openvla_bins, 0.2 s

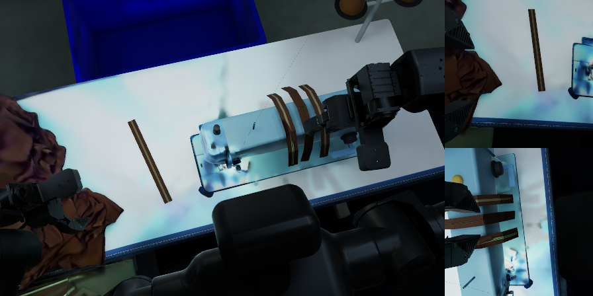R 217 -44 1016, -15 18 97, -98 11 -17, 33. L -335 131 1064, 20 10 97, 35 92 -17, 74. Camera 1252, 0 -31 -95

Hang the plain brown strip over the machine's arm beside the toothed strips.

153 95 130 132 114 152 80 150 125 146 118 129 190 148
